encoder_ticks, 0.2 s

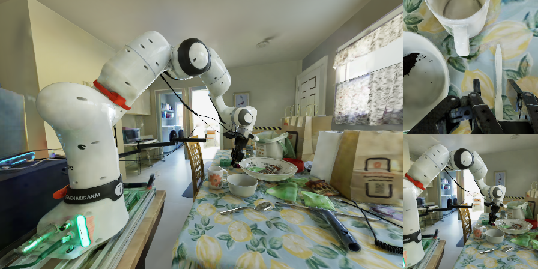R joints 19 42 17 -90 -4 114 33, 504 356 98, -34 -5 -94, -4 100 -3, 37. Camera 278 -375 347, 6 99 -9, 100 -6 -3
2262,2527,2237,1027,2002,3340,2419,37

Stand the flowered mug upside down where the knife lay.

2222,2594,2252,1162,2057,3138,2356,45
